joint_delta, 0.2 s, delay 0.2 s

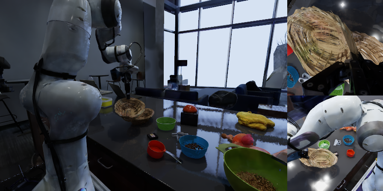R joints 15 16 18 -102 -14 94 77, 467 227 173, -27 -34 -90, 60 68 -43, 6. Camera -133 -422 370, 74 64 -21, 65 -76 -2

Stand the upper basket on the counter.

R526400534310450566448495
